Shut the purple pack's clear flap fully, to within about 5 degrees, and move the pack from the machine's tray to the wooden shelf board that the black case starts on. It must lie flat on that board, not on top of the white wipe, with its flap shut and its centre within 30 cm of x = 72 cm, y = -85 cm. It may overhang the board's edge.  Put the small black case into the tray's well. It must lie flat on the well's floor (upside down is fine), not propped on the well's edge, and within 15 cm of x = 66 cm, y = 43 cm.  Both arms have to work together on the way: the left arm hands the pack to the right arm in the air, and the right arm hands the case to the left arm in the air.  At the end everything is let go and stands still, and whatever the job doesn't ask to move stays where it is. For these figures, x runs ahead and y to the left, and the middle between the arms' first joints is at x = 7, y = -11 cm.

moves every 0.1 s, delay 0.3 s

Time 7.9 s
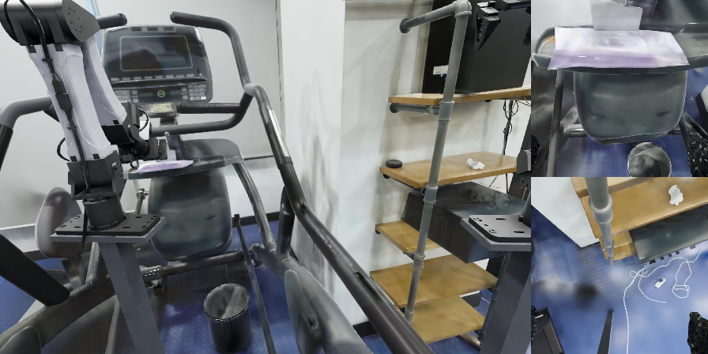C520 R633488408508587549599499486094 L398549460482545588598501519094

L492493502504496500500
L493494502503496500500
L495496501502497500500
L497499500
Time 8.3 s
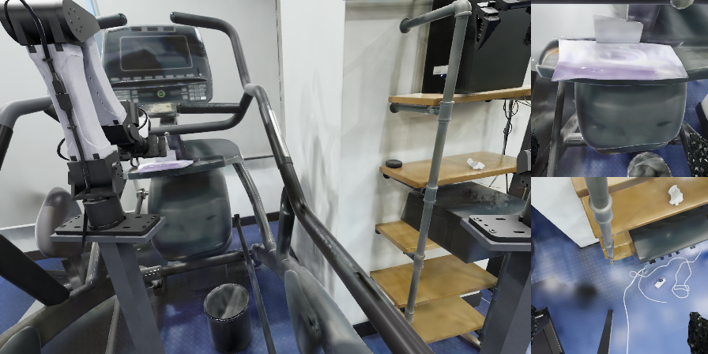C520 R633488408508587549599499486094 L397547461481542589598501521094

hold
hold
hold
hold
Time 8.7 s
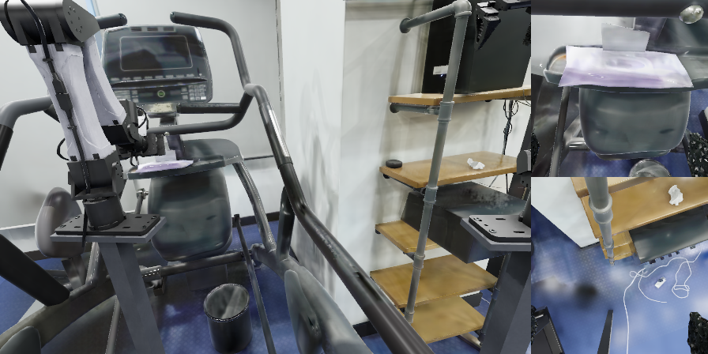C520 R633488408508587549599499486094 L395546461479540589597500523094

L498505503501499494500
L494508506503497489500
L488514513507493477493
L485513520512490468493
L484510527517489462490
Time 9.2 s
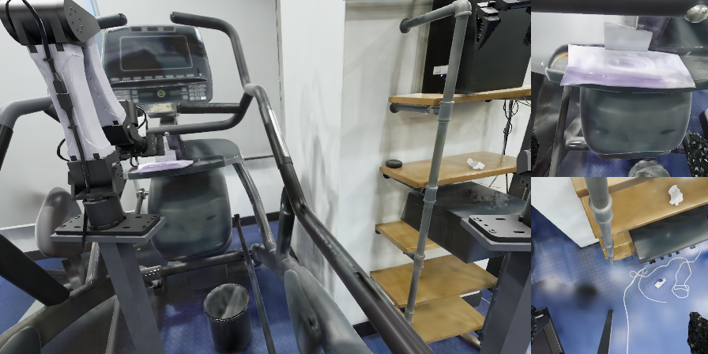C520 R633488408508587549599499486094 L394548461477542588596497527094

L484503533521488460494
L484500536523488458492
L484500536523487457494
L483502534523487457491
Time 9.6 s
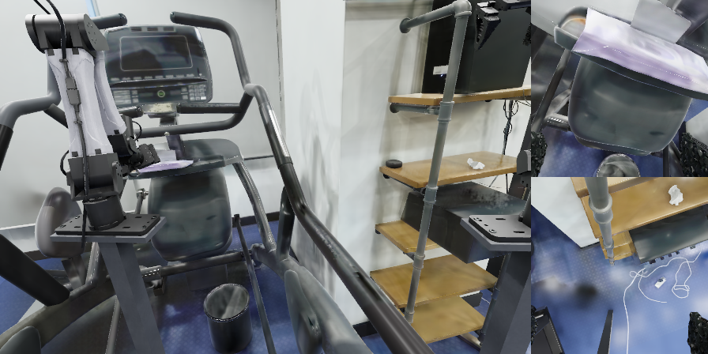C520 R633488408508587549599499486094 L386560464476545586584465541082

L483504532522487457494
L483506533521488456493
L484507535521488456495
L488506540521490460500
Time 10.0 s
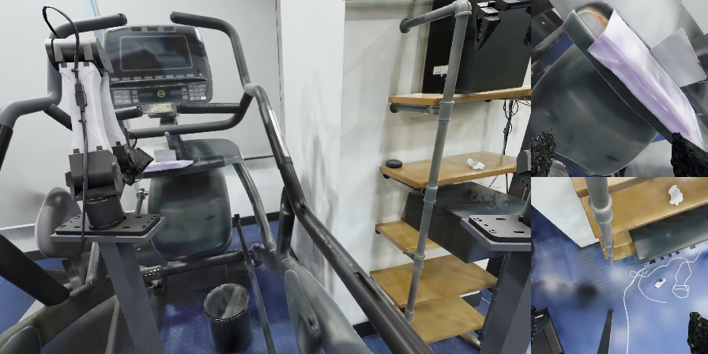C520 R633488408508587549599499486094 L379566472477538589553428545071

L493506544520492463500
L497503537516495471500
L501499530513497478500
L506496519508500487500
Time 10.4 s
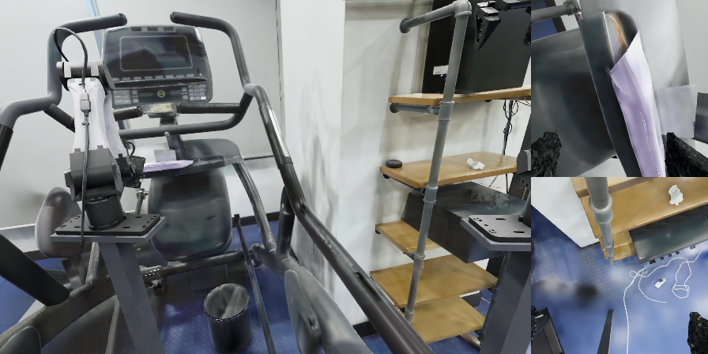C520 R633488408508587549599499486094 L372571482476531592513407535067

L507497513505502493500
L507497508503503496500
L508498508502503498500
L508498508502504500500
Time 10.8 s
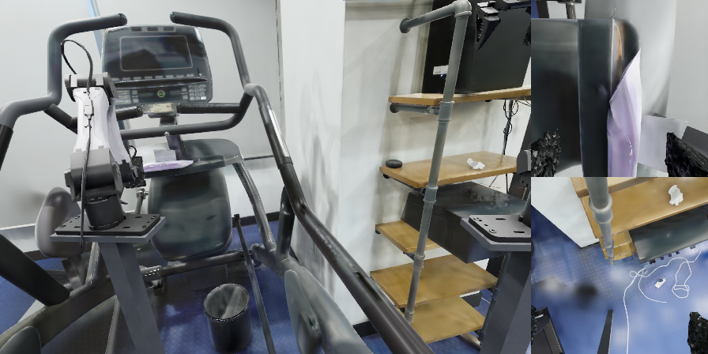C520 R633488408508587549599499486094 L370572487475527593496404526067

L508498508502504500500
L507499506501504500500
L507499504501503500500
L506500503
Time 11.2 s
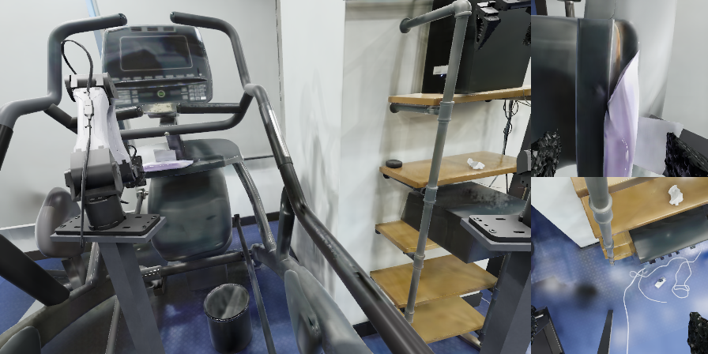C520 R633488408508587549599499486094 L370571488476526594493403525067

L504500502
hold
hold
hold
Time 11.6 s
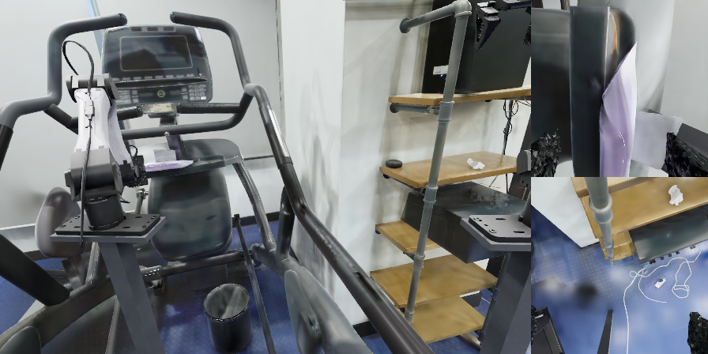C520 R633488408508587549599499486094 L371571490478525594494403524067

hold
L499500502
L498501505
L498503511502500501493
L498506515502500501493
L499507515502500501493
L499505513502500501500
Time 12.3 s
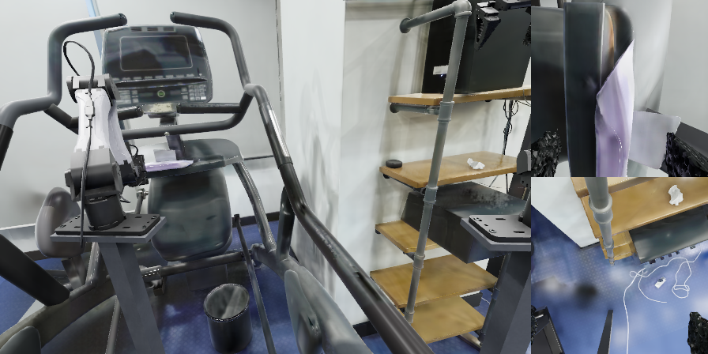C520 R633488408508587549599499486094 L371570491478523595494403522064

L498503509
L498502506
L498502503
L499501501
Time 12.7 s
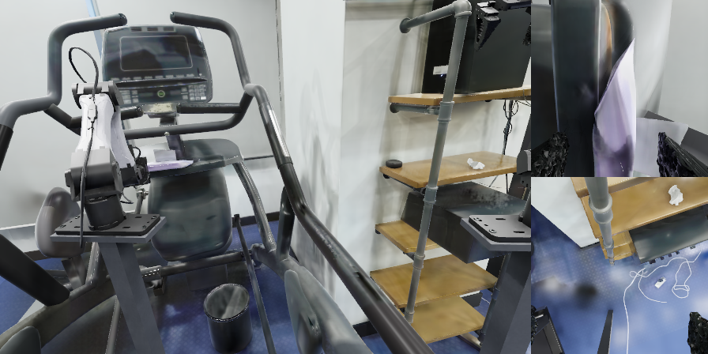C520 R633488408508587549599499486094 L371572496479520596496402520057

L499502500
L500503499
L499503499
L500503499500499499494
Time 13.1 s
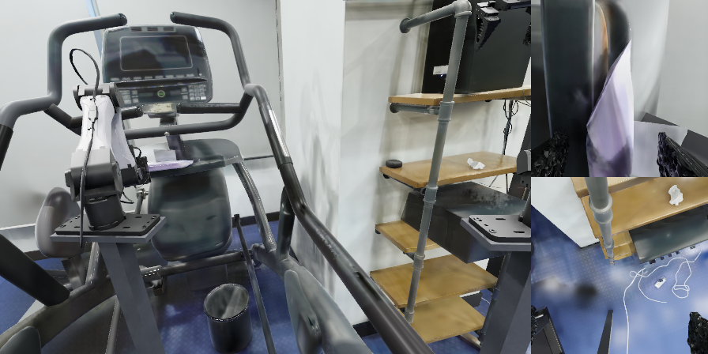C520 R633488408508587549599499486094 L371572497479519596496402519057

L500503499500499499494
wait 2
L498498500
L498498500
L498498500
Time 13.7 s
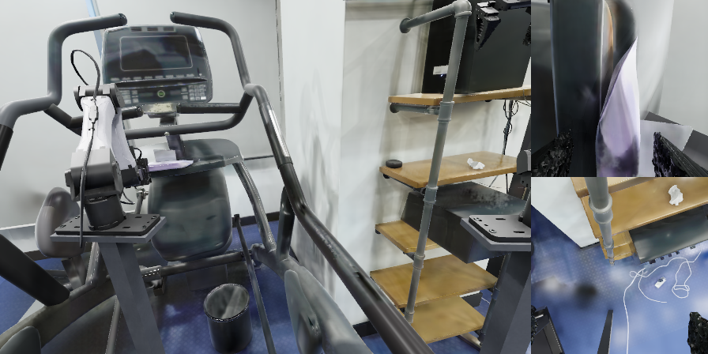C520 R633488408508587549599499486094 L371573497480520596495402520052

L498499500
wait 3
L499500500500500500460
L500500500500500500460
L500500500500500500468
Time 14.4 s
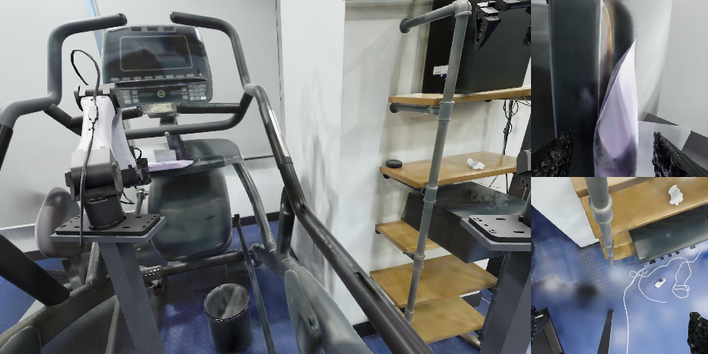C520 R633488408508587549599499486094 L371573497479520596495402519052

L500501500499500500481
L500501500499500500482
L500502500499500500482
L500501500499500500483
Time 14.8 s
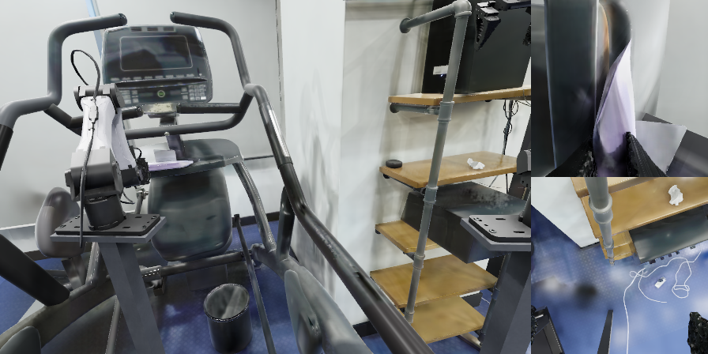C520 R633488408508587549599499486094 L371572497479519596495402518018

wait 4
L500495497500500501490
L501489495502500501490
L506482474500500500490
L510476452499500500490
L516470435496501500490
L519471430495502500490
L529470435496508499490
L541467442498514498490
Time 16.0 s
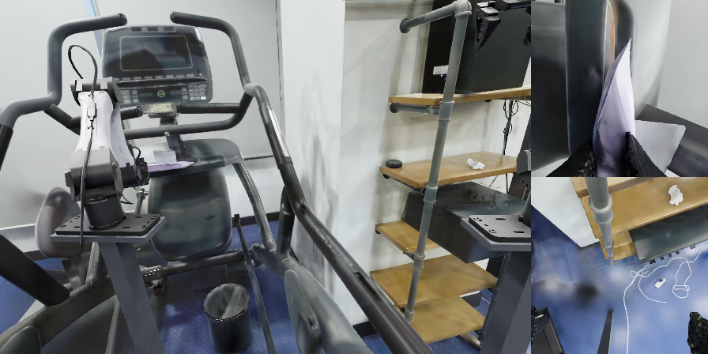C520 R633488408508587549599499486094 L375570485479524595493403523018

R493500500501501502500 L553454457504520498490
R487500500501501504500 L560442465509523497490
R470500499502503510500 L564436472513525496490
R457498497504505514500 L568435474513527494490
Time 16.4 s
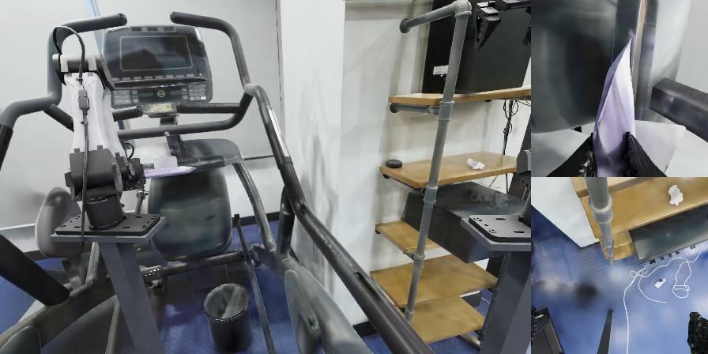C520 R633489408508587549599499486094 L386566462486537592490407536018

R446496495506507519500 L568435477514527492490
R442493494507509522500 L566436476514526490490
R441490495508511524500 L565440474512525488490
R441491496507511525500 L565445471510524487490
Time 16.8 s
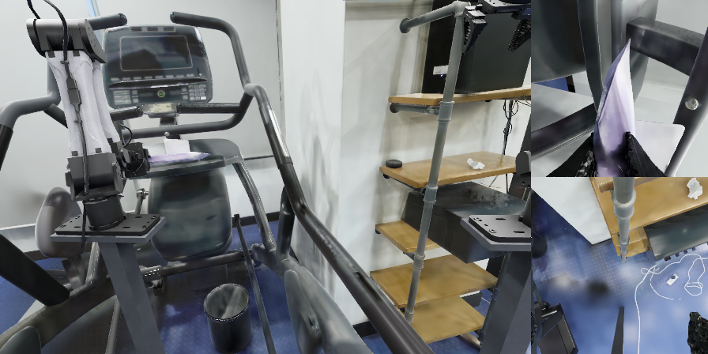C520 R622491407500588548599508485094 L403547454508525596495403526018

R443490497506512526500 L565449469509524487490
R445489497506512527500 L565455467508523488490
R446488498506512527500 L565465465506521489490
R446487498506512528500 L566470464506519491490
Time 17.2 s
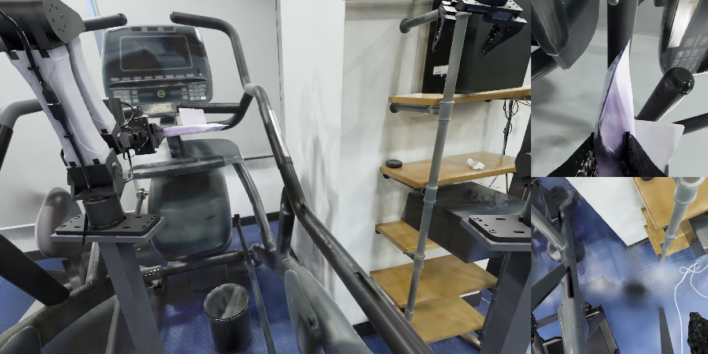C520 R605490405487584552595526482094 L420527449529508595493401511018

R447484499506512528500 L562477464505514494490
R447482500506513529500 L558481466505509496490
R448481501506514529500 L551483467505505498490
R448480502506514530500 L547483470506502500490
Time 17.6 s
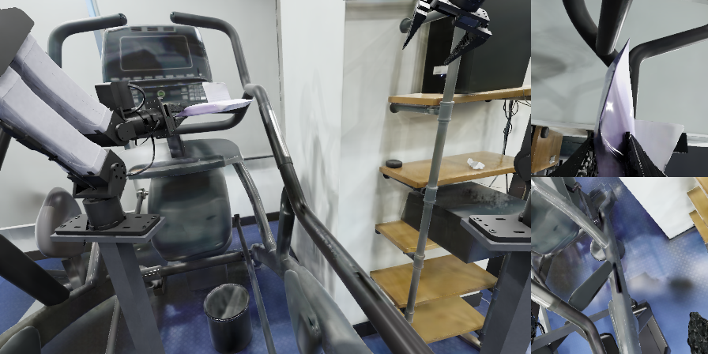C520 R587490403471578555585547478094 L445514437555496584487401503018

R448478503506515531500 L544478471508499501490
R448475503507515532500 L545470471510498501490
R449473503507515532500 L549466472510497500490
R452471503507516532500 L550463474510496499490
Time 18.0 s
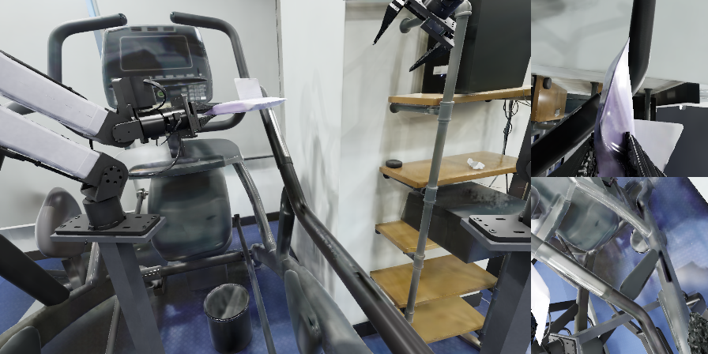C520 R565489399454568558568569474094 L470514421571497571491401505018

R460470505506515530500 L547464479508495496490
R466472506506514527500 L544467483506495494490
R476478508504512521500 L531467491505494491490
R482483508503510517500 L522470496504495490490
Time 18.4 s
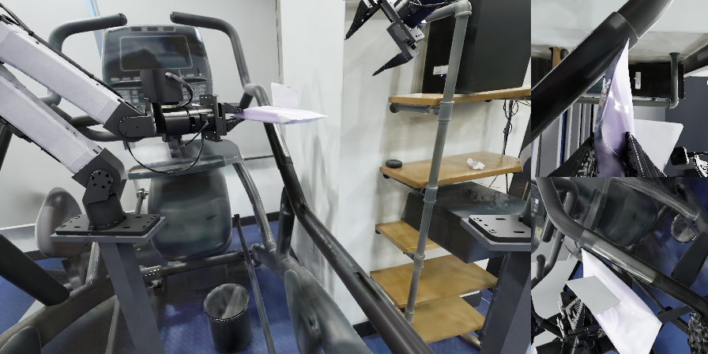C520 R550488396444555562550582472094 L489516409576506565505400503018

R491485508503508512500 L509470502503495488490
R496488507503506508500 L503469503503496487490
R498490505503505505500 L501468503503498487490
R499493504502504504500 L501468501503499487490
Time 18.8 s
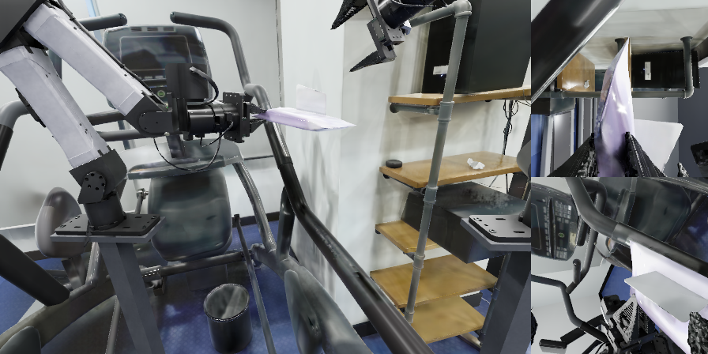C520 R542484397440543568532590470094 L501516404574509566511401501018

R499494503502503503500 L502470501502499488490
R499495503501503503500 L502471501502499489490
R499496502 L502473500502500489490
R499498502 L501479499502500491490
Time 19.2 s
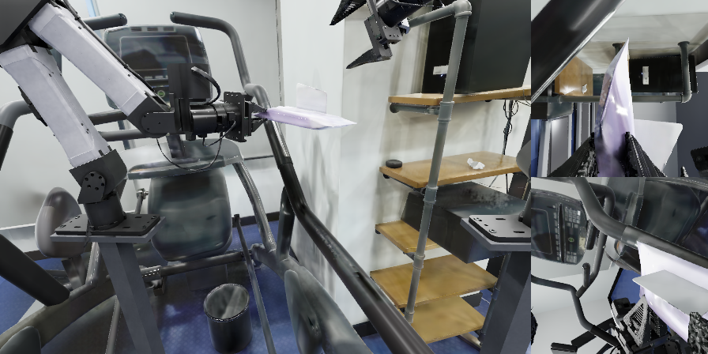C520 R541482397441541570528591471094 L500515405573507568509400500018

L499486499501501494490
L499492499501501497490
L499496500
L500497500
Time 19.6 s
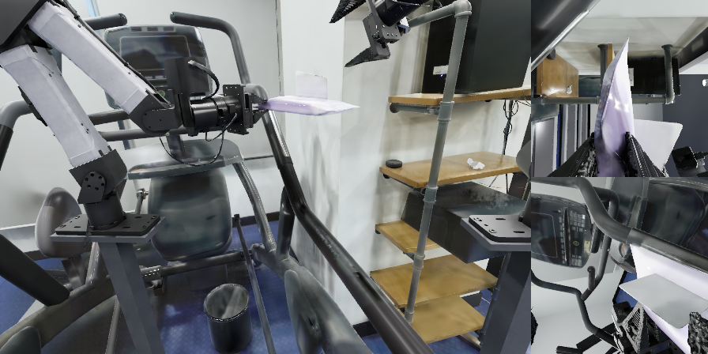C520 R541481398442539571526592471094 L501509405573500568501400499018

L500498500
hold
hold
hold
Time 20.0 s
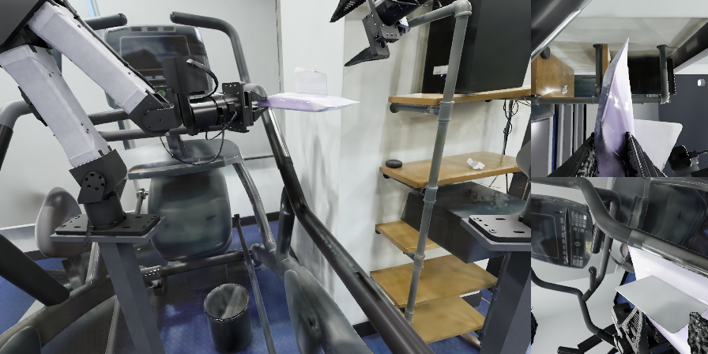C520 R541481398442539571525592471094 L501509405573499568500400498018

hold
hold
hold
hold
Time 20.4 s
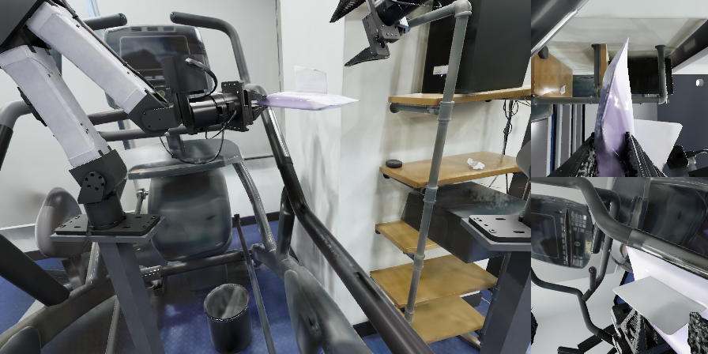C520 R541481398442539571525592471094 L501508405573498568499400498018

hold
hold
hold
R494502505
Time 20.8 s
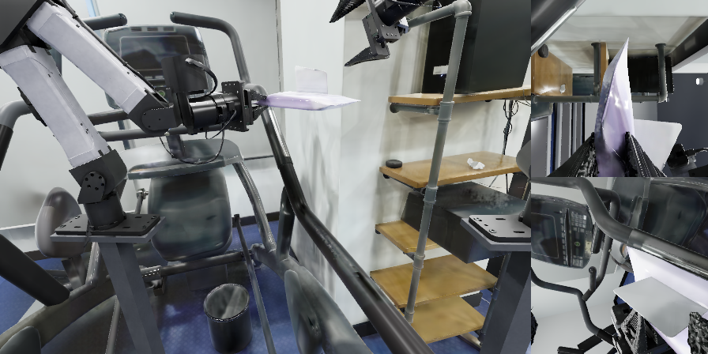C520 R541481398442539571525592471094 L501508405574498568499400498018

R488504511500499500500
R476506522501498500500
R467505530501497501500
R462500520502497502500
R460492505504496504500
R463486490505496506500
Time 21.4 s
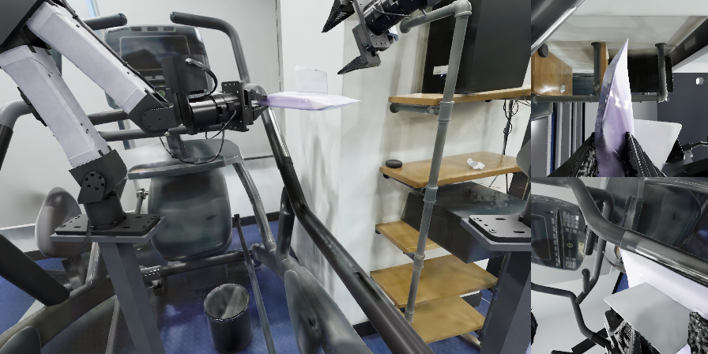C520 R536488404444543571529590468094 L501508405574498568499400498018

R466488484505498507500
R469494485504499507500
R476502490503502506500
R487505498502503505500
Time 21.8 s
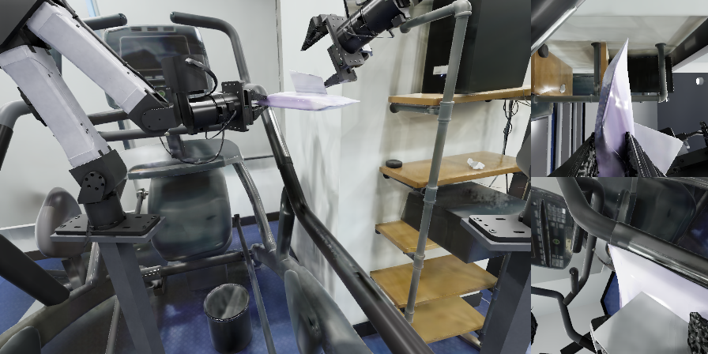C520 R524492403441544568532590470094 L501508405574498568499400498018

R494509501502503503500
R498507503501503502500
R498508502
R499507500
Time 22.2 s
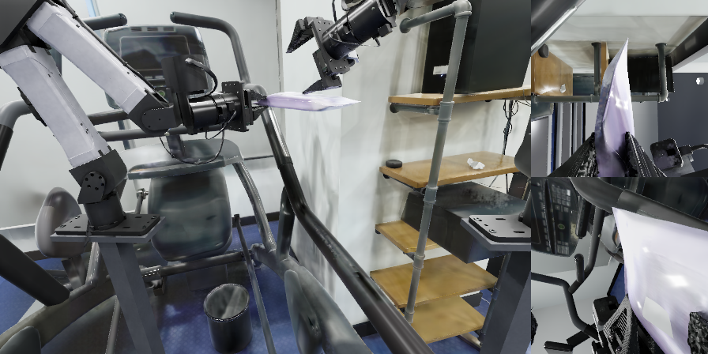C520 R518494400439540568529592472094 L501508405574498568500400498018

R499507500
R499507499
R499507499
R499507499
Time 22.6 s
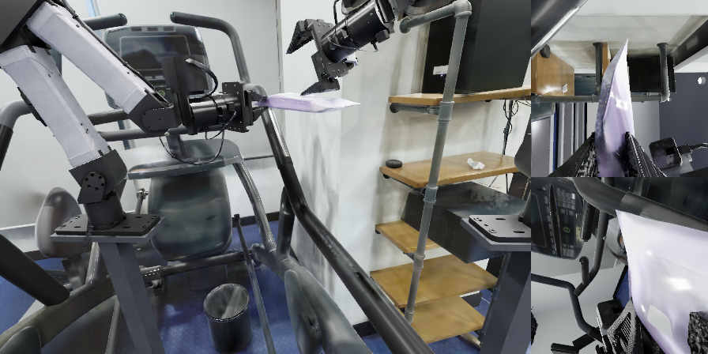C520 R518494401439538570526593472094 L501509405574499568501400498018

R499507499
R499507499
R500507499
R500506499
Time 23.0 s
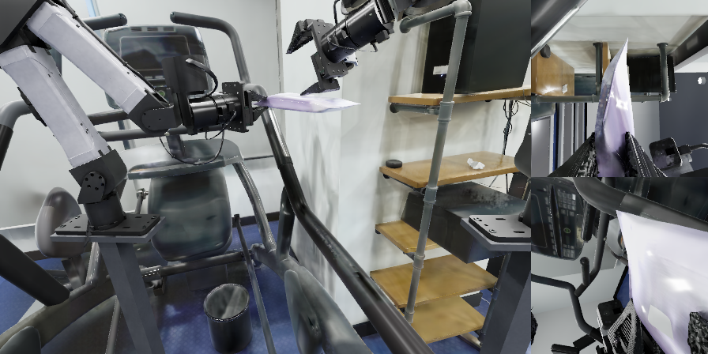C520 R518494401440537570525593472094 L501509405574499568501400498018

R500506499
R500505499 L499498500
R500505499 L500498500
R500504499 L500497500
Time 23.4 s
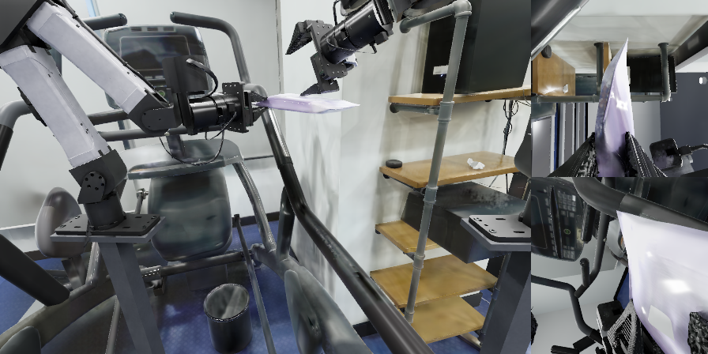C520 R518495401440538571526593472094 L501509405574500568501400498017

R500504499 L500497500
R500504499 L499497500
R500504499 L499497500
R500503499 L500497500
R500503499 L500497500
R501503499 L500497500
R500503499 L500497500
R501503499 L500497500
R500503499 L500498500
R500503499 L499498500
R501503499 L499498500
R501502499 L500498500
R500502499 L500498500
R500502499 L500498500
L499498500
R503494496 L500498500
R505487493 L500498500
R519480477501499501500 L499498500
R533473463503499503500 L499498500
R549473450505500506500 L499498501
R560475449507503508500
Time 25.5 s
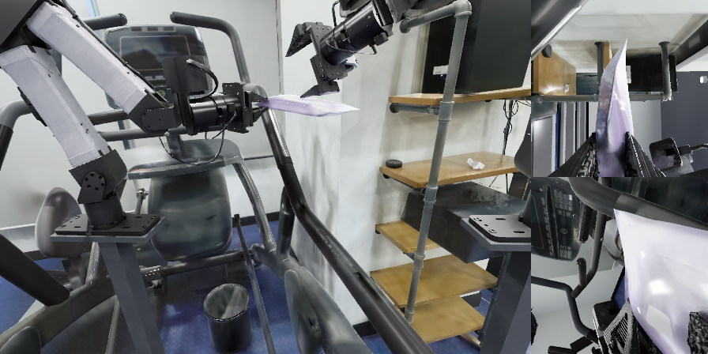C520 R518496399440540570528592472094 L502509404574500567501400498017

R560485455509505511491 L499505501
R556491463511506514491 L499508501499499504490
R540500484513507518489 L500511501499499505490
R525503501514508522494 L500512501499499506490
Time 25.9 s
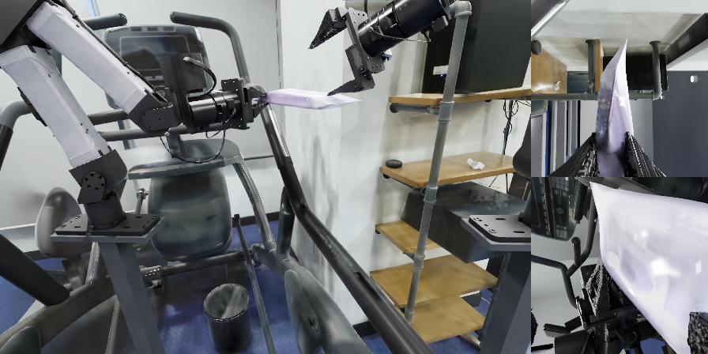C520 R530495380435539565530592476092 L501506404574495567496400497017

R512499511514508525492 L500512500499499506490
R504488511515506529495 L501512500499499506490
R500473509513504531494 L501510500499500505490
R500465508512503532500 L501508501500500504490
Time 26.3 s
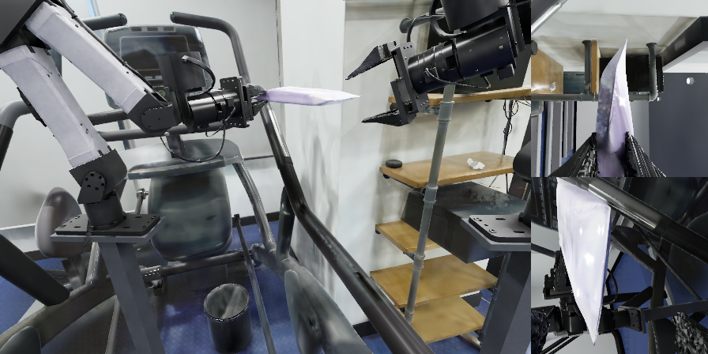C520 R543513371434532568532594486077 L501506405574495567495400498017

R499457507510504530500 L501505500
R500456506508504527500 L501502499
R501455506506504523500
R502456506504504520500
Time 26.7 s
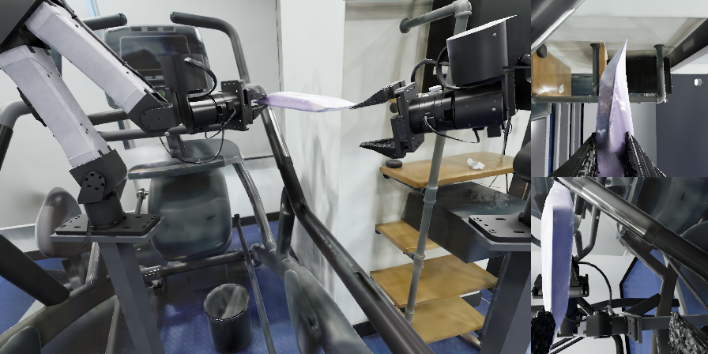C520 R543520371430518569520598496072 L501508405573498568499400498017

R503459506503504518500
R503463506503504515500
R503465506503504515500
R504466506502504514500
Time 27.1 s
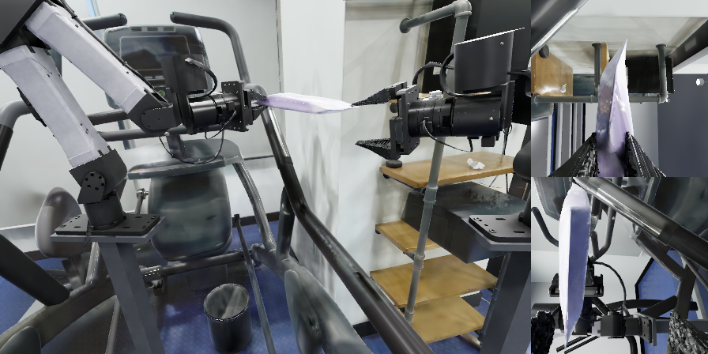C520 R542518372429512570515599498072 L501508405573499568499400498017

R503470505502504513500
R503474504501503511500
R501478502501502509500
R501483501500501507500
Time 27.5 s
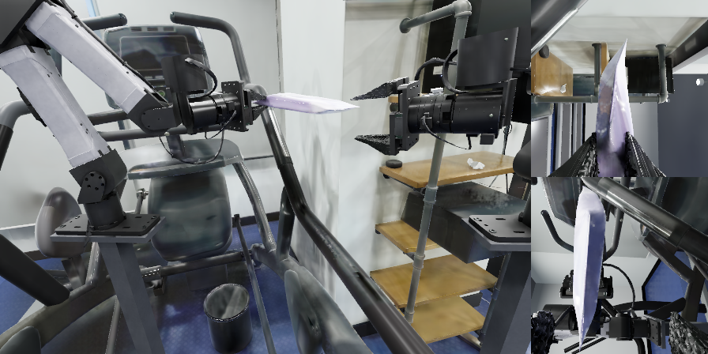C520 R542516372430508571511599499072 L501508405573499568499400498017

R499488500500500504500
R499493500
R498497499
R499501499
